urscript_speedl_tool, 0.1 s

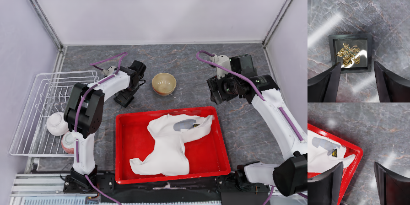R 225 758 451, -30 80 52, 87 0 50, 56. L -162 920 551, -40 85 35, 59 -5 80, 55. Camera 957, -3 87 48, 100 3 0

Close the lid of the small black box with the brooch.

speedl(in_tool([0.002, -0.002, -0.004, 0.02, 0.00, -0.02]), a=5) # right
rq_move(86) # right
speedl(in_tool([0.008, -0.001, -0.013, 0.02, -0.02, -0.02]), a=5) # left
rq_move(92) # left
